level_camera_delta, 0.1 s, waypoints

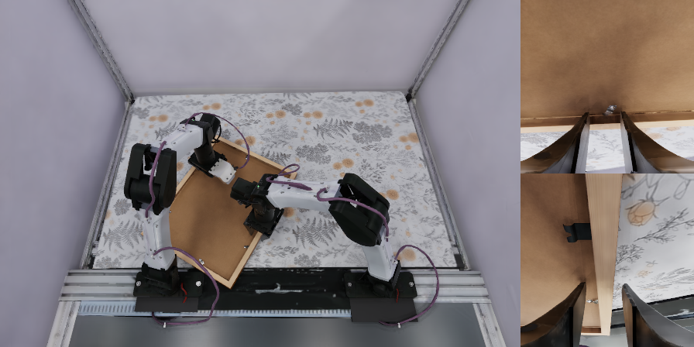R -22 934 309, -1 100 0, 87 1 -49, 36. L -221 934 557, -1 100 3, -57 2 -82, 29. Camera 959, -2 87 49, 100 2 0

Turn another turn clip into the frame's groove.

R504501499499500499501 L499508494497500501501
